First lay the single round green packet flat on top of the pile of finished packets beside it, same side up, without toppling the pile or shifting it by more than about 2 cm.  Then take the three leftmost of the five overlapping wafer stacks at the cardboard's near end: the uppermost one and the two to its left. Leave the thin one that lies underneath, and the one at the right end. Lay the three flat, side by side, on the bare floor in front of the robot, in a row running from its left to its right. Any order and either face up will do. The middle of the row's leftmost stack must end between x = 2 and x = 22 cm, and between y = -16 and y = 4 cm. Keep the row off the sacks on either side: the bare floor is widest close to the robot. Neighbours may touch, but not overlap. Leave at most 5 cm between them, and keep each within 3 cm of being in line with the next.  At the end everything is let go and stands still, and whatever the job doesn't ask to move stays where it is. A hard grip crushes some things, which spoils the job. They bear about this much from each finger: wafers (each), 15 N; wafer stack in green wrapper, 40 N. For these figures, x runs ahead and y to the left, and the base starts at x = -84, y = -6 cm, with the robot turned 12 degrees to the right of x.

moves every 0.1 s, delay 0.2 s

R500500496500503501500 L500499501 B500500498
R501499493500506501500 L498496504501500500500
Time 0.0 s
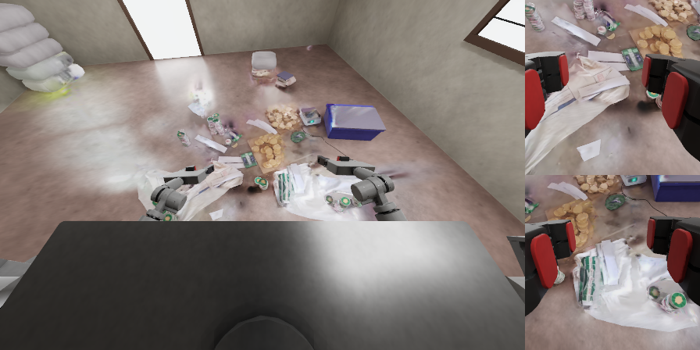C559 R604687392501567574600501497106e611630243 L396709389500568573600500500106e391632239 E500560

R499500485500514503500e481502492 L498492507503500500500
R498500477500520506500e469502489 L498489509504500501500
R498500471499524507500 L498486511504500501500
R498500467499527507500 L497484513505499500500
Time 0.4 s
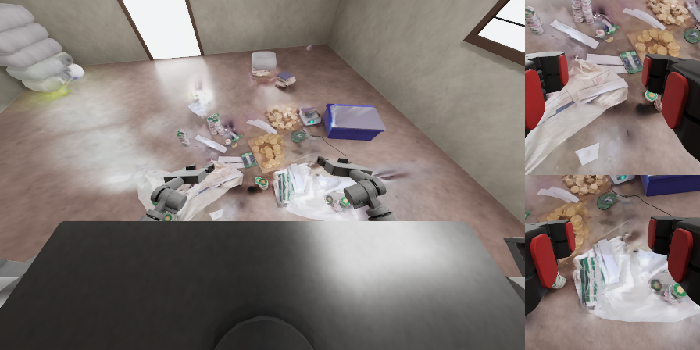C559 R603687387510567573598506482106e604631240 L397707391500566575600500500106e391632239 E500560

R498500466499528507500e460495499 L497481516506499500500
R497500466499528507500e470494507 L498479517506500500500
R497500467499528507500 L498476517507500500500
R499499467499528507500 L498473518508500501500
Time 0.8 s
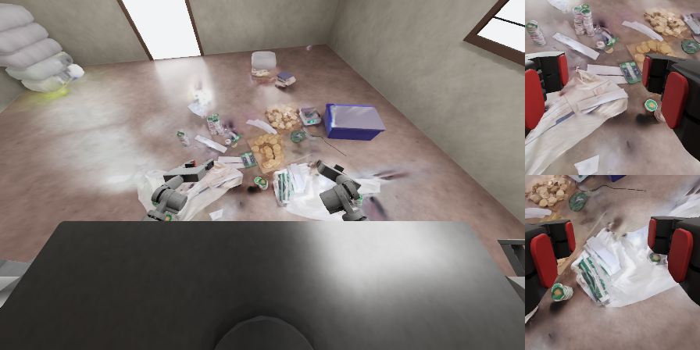C559 R601689373529571564582516445106e585630238 L397701396500561579600500500106e393632239 E500560

R496499467499528508500e486493524 L498472518509500501500
R497499467499528508500e499495532 L498470518509500500500
R496500466499528508500 L498468518509500500500
R497500466499528508500 L498467517509500500500
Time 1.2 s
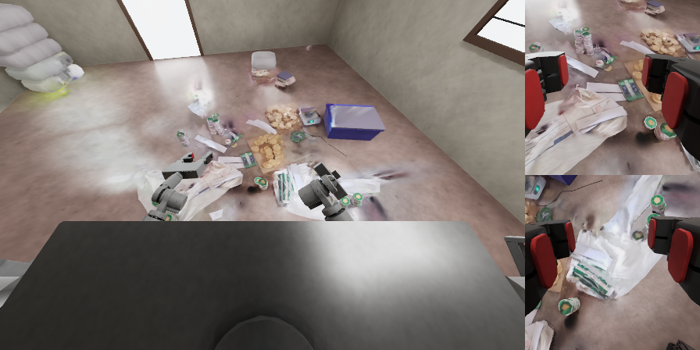C559 R598690358543577547550523416106e575626246 L397689404500551586600500500106e395632238 E500560

R498500466499528507500 L499466516509500500500
R496500467499528508500 L498465515509500500500
R497500467499528508500 L498465514510500501500
R496500467499528508500 L498465513510499501500
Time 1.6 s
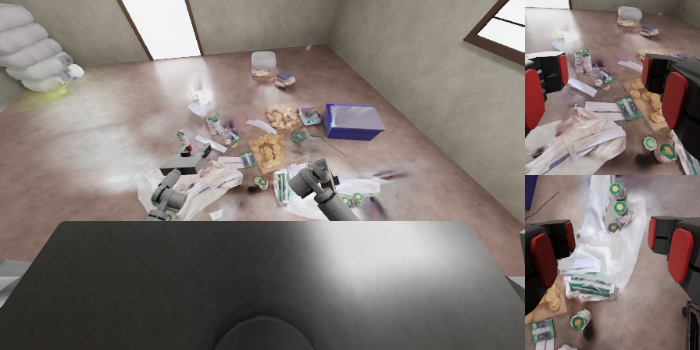C559 R598691344550583525507525404106e575623259 L397676410500539592600500500106e399632238 E500560

R496500467499527508500 L499465511509499500500
R495501466499527508500 L499465510509500500500e503500502
R495501466499528508500 L498467508508500500500e503500502
R495500467499528509500 L499468507508500501500
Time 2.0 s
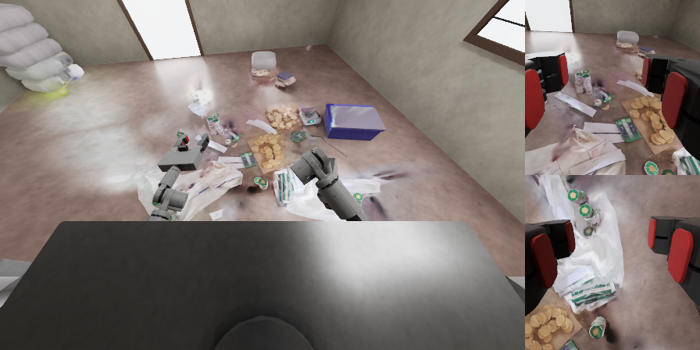C559 R597691329546589504464523409106e575619268 L397662415499526597600499501106e404632239 E500560

R496500467499528509500 L499471506507500500500
R496501466499528508500e511503503 L499471505507500500500
R495501466499528508500e514505500 L499475504506500500500
R495501466499527509500 L499477504506500500500
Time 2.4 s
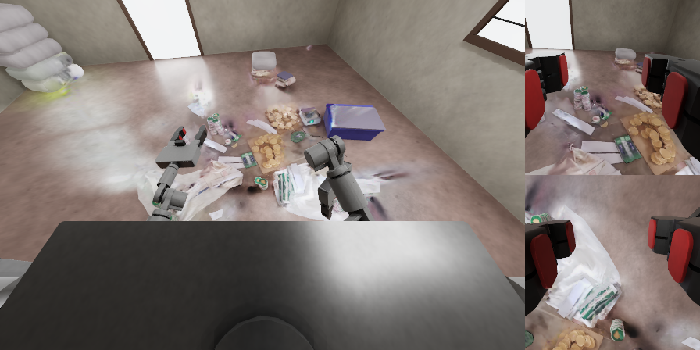C559 R594692314531594486427514433106e576618271 L396649417500515599600499501106e408631239 E500560

R497501469499524507500 L499482503505500501500
R497502472499522506500 L499484502504500501500
R498501481499516505500 L499489501
R499500488499509503500e512505497 L499493501
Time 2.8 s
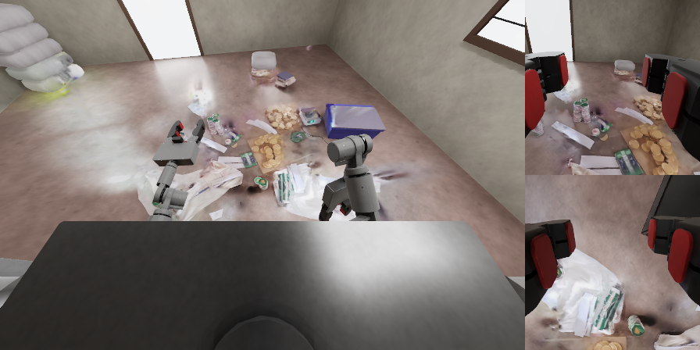C559 R592693301512596476406504465106e580621269 L396641419500507600600500500106e411631240 E500560

R499499495500504501500e510503499 L499496501
L499498501
hold
L498498501
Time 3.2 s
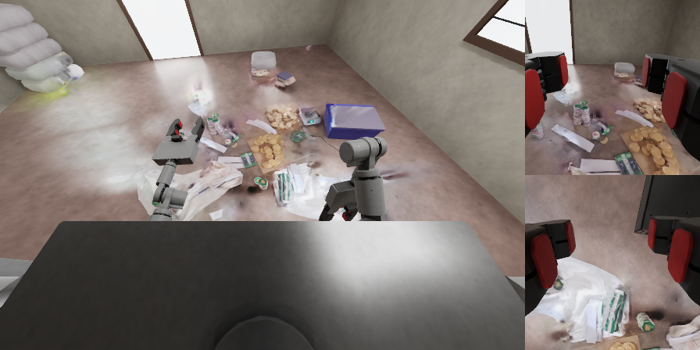C559 R592693297506596474402500478106e583622268 L396639419499506600600500501106e411631240 E500560

L498498501
L499498500
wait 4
B505501504
B510501507
B515502510
B518502511
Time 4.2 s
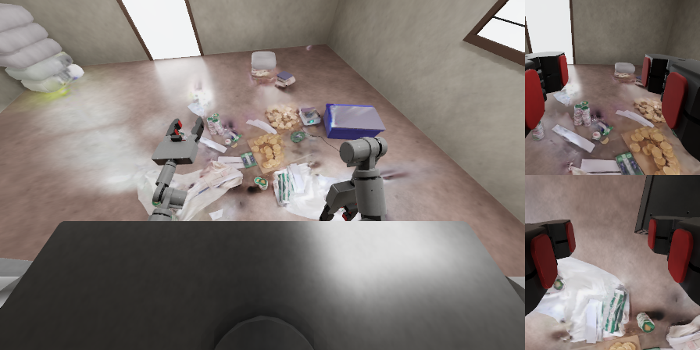C559 R592693297506596474402500478106e583622268 L396638419499506600600500501106e411631240 E500560

B519503512
B520503512
B520504513
B520504513
